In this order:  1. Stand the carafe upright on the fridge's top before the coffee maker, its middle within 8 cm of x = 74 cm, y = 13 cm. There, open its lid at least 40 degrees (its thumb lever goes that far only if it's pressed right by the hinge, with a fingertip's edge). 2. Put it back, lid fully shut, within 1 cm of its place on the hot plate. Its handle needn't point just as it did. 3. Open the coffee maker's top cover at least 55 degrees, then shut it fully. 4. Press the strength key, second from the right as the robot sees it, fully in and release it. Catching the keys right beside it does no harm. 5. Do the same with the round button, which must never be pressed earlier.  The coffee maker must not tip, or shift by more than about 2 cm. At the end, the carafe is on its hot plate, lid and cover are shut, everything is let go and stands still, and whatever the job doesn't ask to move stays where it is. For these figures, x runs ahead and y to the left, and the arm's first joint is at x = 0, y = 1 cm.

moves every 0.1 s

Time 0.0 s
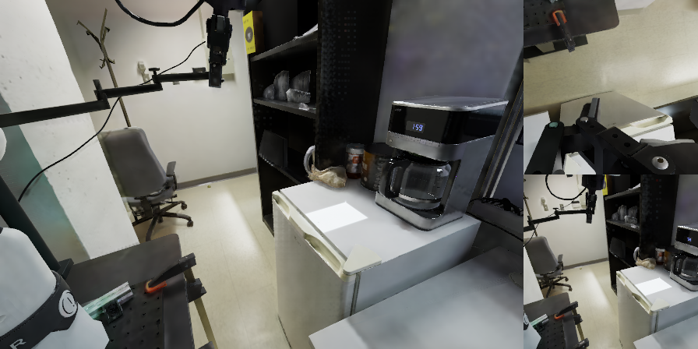C525 R477503359471593522487474596083e393432283

R509504503500500498475
R518509506500500496475
R531515510499500493479
R539520512499500491488
R541522512498499490500
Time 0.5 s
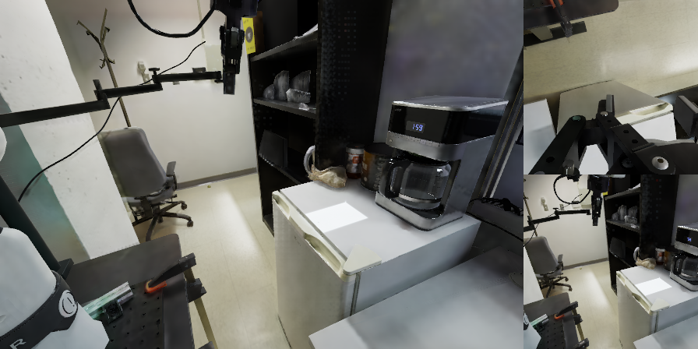C525 R484507362478595523487474596058e396431285

R543522513498499490500
R545522513498498489500
R547521513498498489500
R548520513498498489500
R550519513498499489500
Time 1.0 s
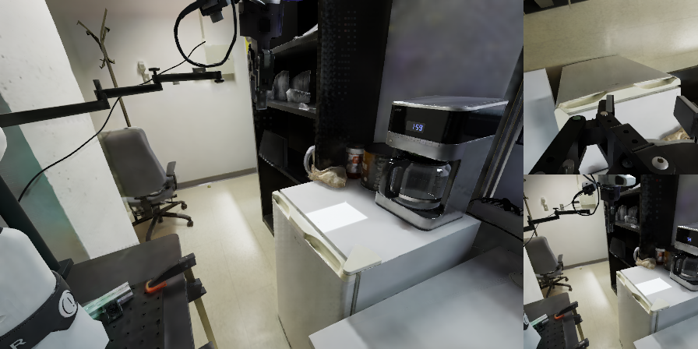C525 R499515367491597522484477596058e404430290

R550518514498499489500
R551518515498499489500
R551519515498499489500
R551519515498499489500
R551519516498499490500
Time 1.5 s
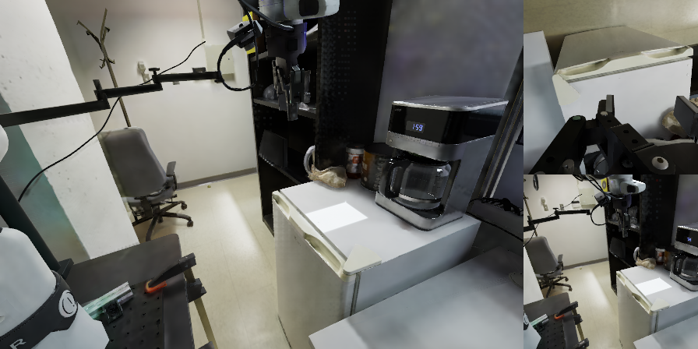C525 R515523372504598521480481596058e414429295

R551519516498500490500
R551519517498501490500
R551519517498501489500
R551520518498501489500
R551519518498501489500
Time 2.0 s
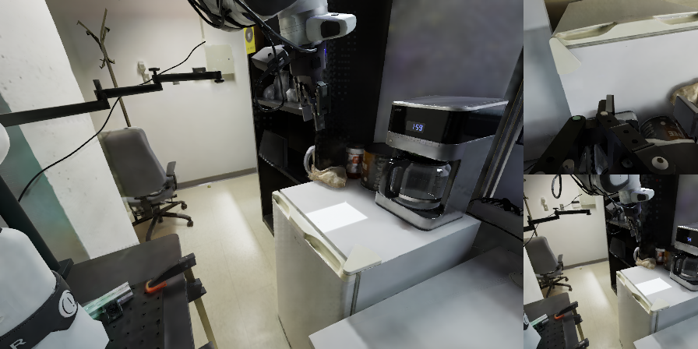C525 R531531377517597519478485596058e426431301

R551519518499501490500
R552519518499501490500
R552519518499501490500
R553520518499501489500
R553520518499501489500
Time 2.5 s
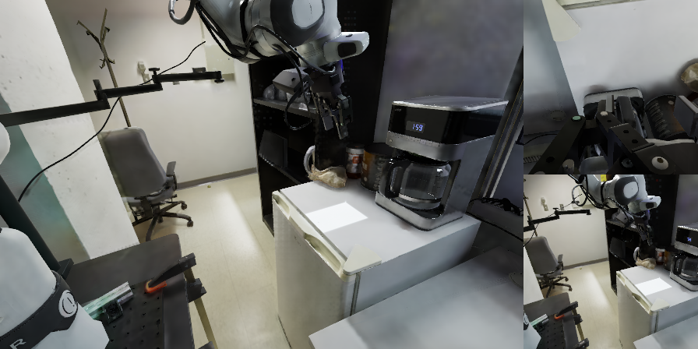C525 R545538382529594517476489597058e437434306

R553520518500501489500
R553520518500501489500
R553520519500501489500
R552520520499501489500
R553520521499501489500
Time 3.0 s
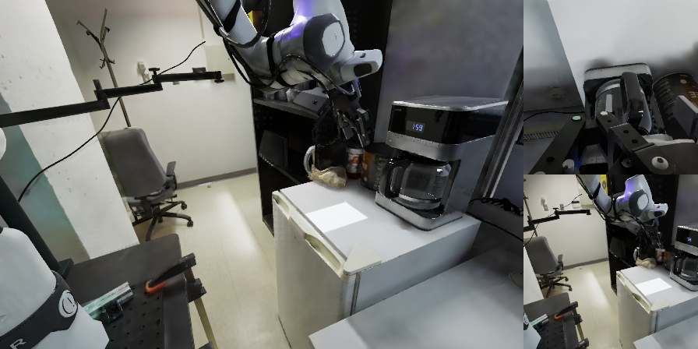C525 R563546387542589516476493597058e450442313

R553520521499501488500
R553519520499501488500
R541514516499500491500
R538512515500500492500
R534509514500500492500
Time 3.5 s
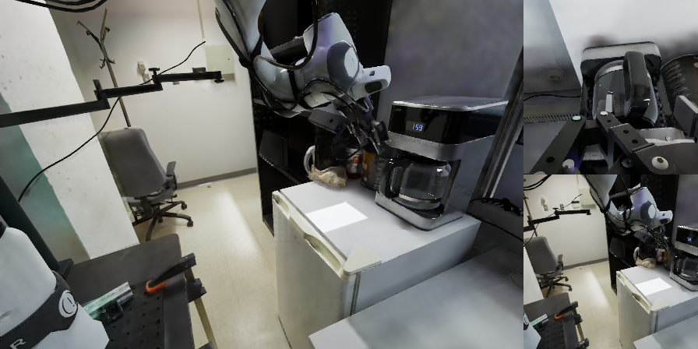C525 R576553391551585516476497597058e459450321

R533507512500501492500
R530507511499501493500
R526506511499500494500
R522504510500500494500
R520502508500500495500
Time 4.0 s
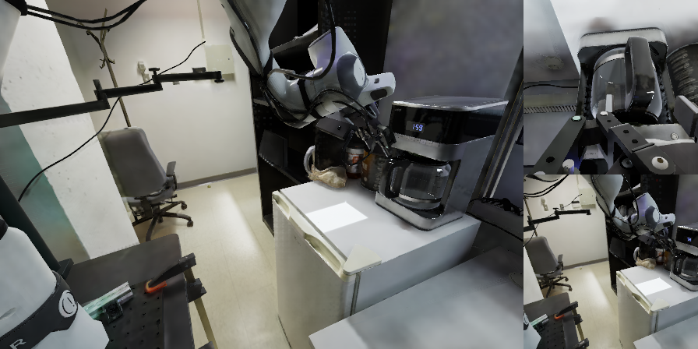C525 R583556394555582515476498597058e463456325

R519502506500500495500
R518501506500500495500
R518501506500500495500
R516502506500500496500
R514501506499500496500
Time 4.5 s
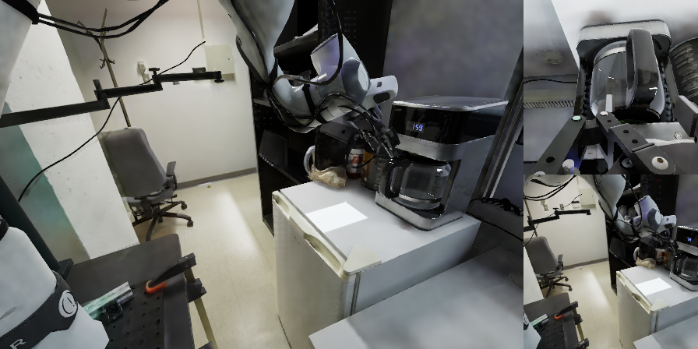C525 R586557395557581515476499597058e464458327

R511499505500500497500
R510498504
R508497503
R508497502
R507498502
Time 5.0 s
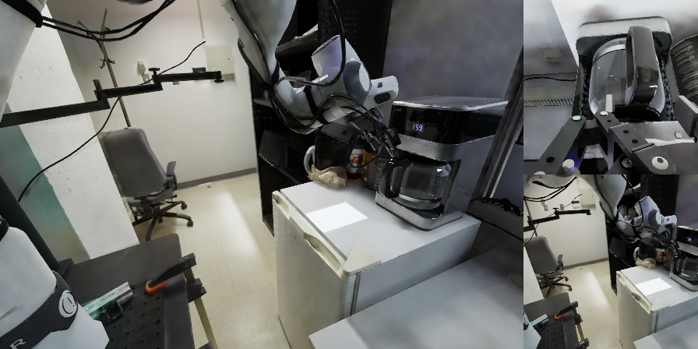C525 R588557396558580515476499597058e465460328

R506498502
R504500502
R502500501
hold
hold
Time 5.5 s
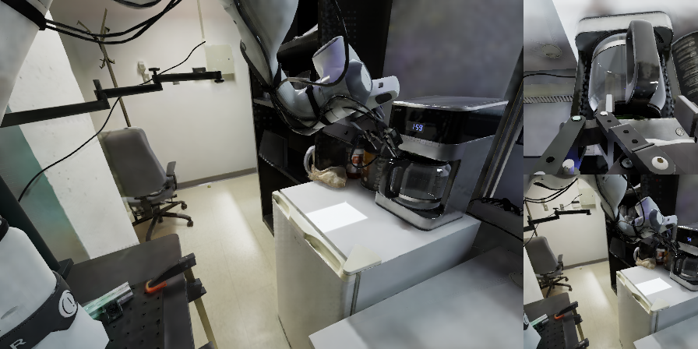C525 R589557396560579515476500597058e466461329

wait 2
R505507504499504500500
R511514509499507500500
R518524514499509500500
R523531517499511501500
R525533514499509501500
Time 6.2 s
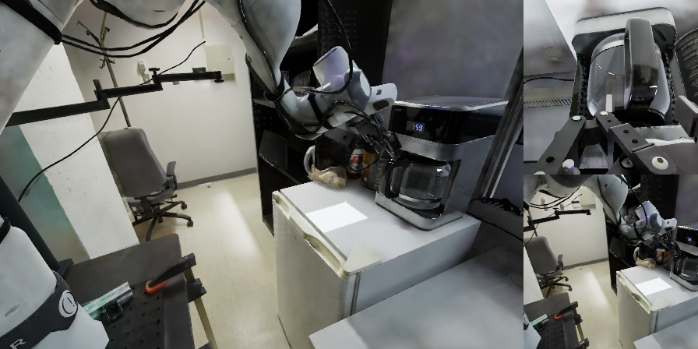C525 R592563399561579511483500599058e467467333

R526532511499507501500
R521523506500505501500
R519519503500504501500
R517515501500503501500
R515513500500503502500
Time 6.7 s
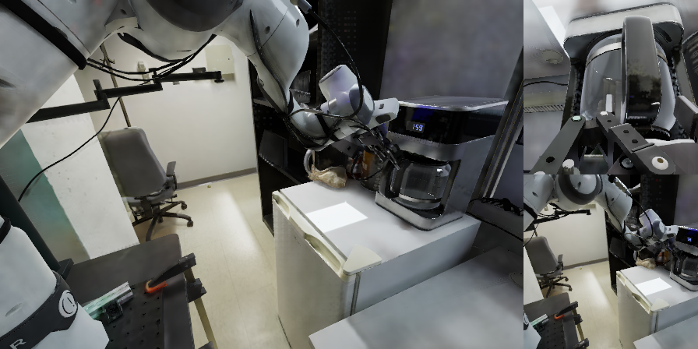C525 R599571402562578508486500599058e472477337

R513512499500503502500
R511512498500503502500
R510511498500502502500
R509511498500502503500
R509510498500502503500
